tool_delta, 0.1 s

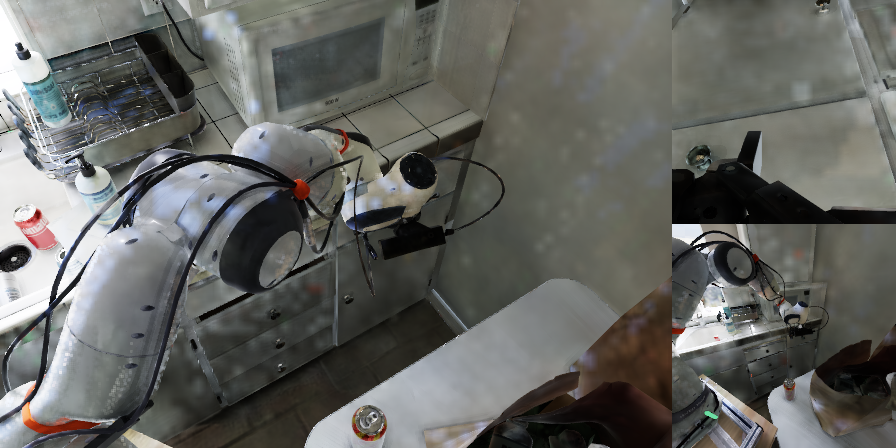R 105 940 747, -11 93 36, -96 -1 -28, 88. Camera 880, 0 78 63, 100 0 0

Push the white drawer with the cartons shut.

R505500498501501501499
